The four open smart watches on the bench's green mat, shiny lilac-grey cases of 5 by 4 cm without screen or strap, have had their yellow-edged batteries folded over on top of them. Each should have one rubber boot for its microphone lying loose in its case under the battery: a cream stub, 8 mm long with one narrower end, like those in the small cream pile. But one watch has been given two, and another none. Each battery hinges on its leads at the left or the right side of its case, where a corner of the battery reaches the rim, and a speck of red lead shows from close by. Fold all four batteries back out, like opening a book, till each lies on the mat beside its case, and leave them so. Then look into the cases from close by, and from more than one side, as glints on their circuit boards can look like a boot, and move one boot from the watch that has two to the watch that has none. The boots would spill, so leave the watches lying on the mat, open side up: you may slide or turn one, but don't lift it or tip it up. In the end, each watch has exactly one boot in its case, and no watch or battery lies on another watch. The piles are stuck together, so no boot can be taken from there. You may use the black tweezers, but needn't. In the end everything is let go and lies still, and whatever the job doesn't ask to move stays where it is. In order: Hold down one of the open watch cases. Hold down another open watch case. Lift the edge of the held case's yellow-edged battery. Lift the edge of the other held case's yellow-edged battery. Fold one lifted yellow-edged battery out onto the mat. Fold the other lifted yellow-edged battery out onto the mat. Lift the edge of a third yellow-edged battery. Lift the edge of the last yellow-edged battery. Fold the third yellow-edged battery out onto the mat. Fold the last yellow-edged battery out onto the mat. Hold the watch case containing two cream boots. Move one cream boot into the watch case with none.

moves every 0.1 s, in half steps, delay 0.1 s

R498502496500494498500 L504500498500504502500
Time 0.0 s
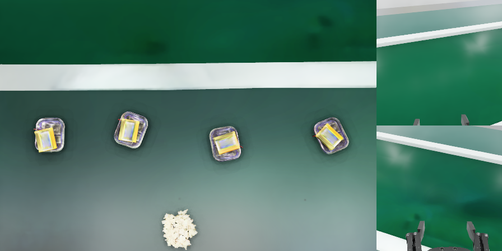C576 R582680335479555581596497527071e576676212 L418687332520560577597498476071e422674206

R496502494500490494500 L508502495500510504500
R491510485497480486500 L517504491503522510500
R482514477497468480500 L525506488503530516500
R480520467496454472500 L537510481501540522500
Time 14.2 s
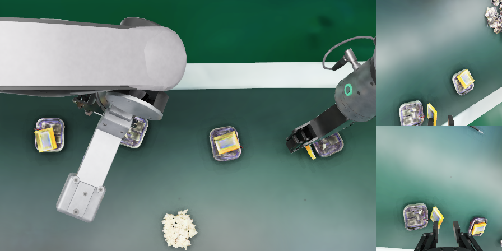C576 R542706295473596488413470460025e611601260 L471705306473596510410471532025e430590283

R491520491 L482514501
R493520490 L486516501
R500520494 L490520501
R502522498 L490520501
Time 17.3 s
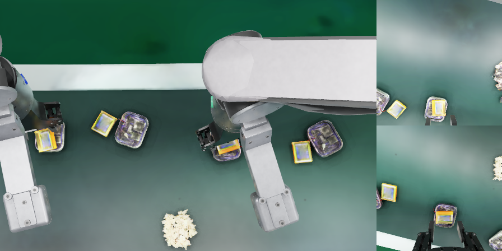C576 R517705296500600500405500469038e583598281 L452704299500600500403500475033e392597262

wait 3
R502512502 L502510496500498500500
R502524502498502500500 L504520494
R504530500 L503530490498496500500
R504530500 L503534490
R502520500 L500528494e498526502
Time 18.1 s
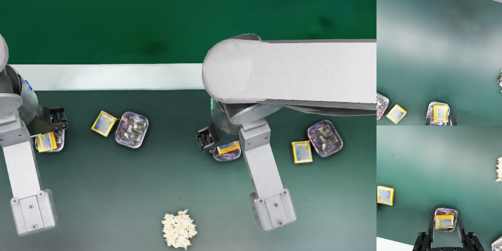C576 R517709296500600500405500470038e582600282 L453708297500600500404500473033e392599263

R502510500 L500520496e496526498
R502506502 L500512498
R502504502 L498508498
R502504500 L496504500
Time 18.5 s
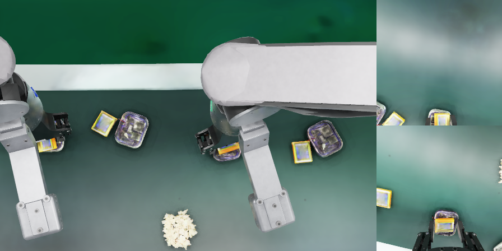C576 R517710296500600499405500470038e582601282 L453711297500600499404500473033e392602263

R502502500
hold
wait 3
R500502502500502500488 L500502500500498500489
R500502502500502500488 L500502500500498500488
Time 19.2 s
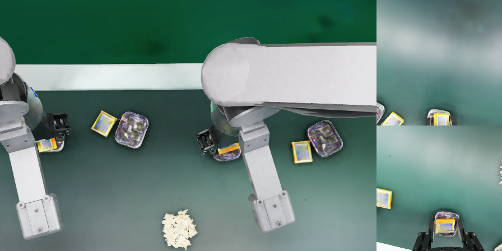C576 R517711296500600500405500470034e582601282 L453711297500600500404500472030e392602263

R500502500500500500493 L500500500500500500493
hold
R502498498499500514500 L500498500501500486500
R502496498496500526500 L500496500500500474500
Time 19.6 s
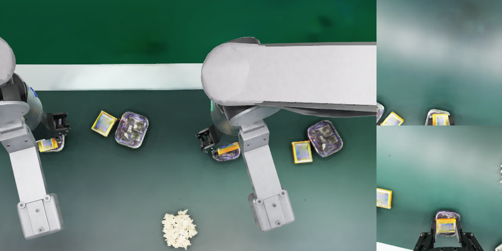C576 R517711297496600500405496469031e585601280 L453711297504600500404504473026e390602260

R506494498492502537506 L494494498499498462506
R508492499491502545500 L492492501501498454500
R512490501489504549500 L486494501501496452500
R512492501491504549500 L486494499499496452500
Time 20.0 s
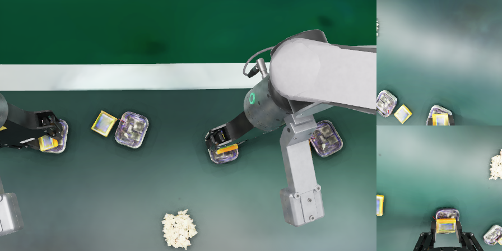C576 R517709296465593493411465470031e599605272 L453709297536593500410535474026e383605250

R512496505494504534500 L488498499498496466500e479526457
R512498503494504522500e534530466 L488500501499496478500e488522475
R504496504497502512514e517520481 L498498500501498486514
R504500502498502504509 L496500500500500498510
